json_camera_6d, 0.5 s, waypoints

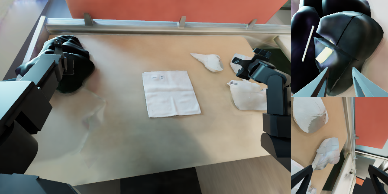R 537 -186 670, 27 -51 82, 25 -78 -57, 100. L -392 -137 616, -36 -8 93, 93 -3 36, 41. Camera 648, 10 -46 -88
{"right": {"position": [0.537, -0.186, 0.670], "rotation": [-0.930, -0.358, 0.080, 0.251, -0.781, -0.571], "gripper": 0.100}, "left": {"position": [-0.392, -0.137, 0.616], "rotation": [0.001, -0.997, -0.082, 0.934, -0.029, 0.356], "gripper": 0.041}}

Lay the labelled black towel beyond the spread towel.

{"right": {"position": [0.537, -0.186, 0.671], "rotation": [-0.930, -0.358, 0.081, 0.251, -0.781, -0.571], "gripper": 0.100}, "left": {"position": [-0.393, -0.150, 0.603], "rotation": [0.007, -0.993, -0.116, 0.934, -0.036, 0.357], "gripper": 0.042}}
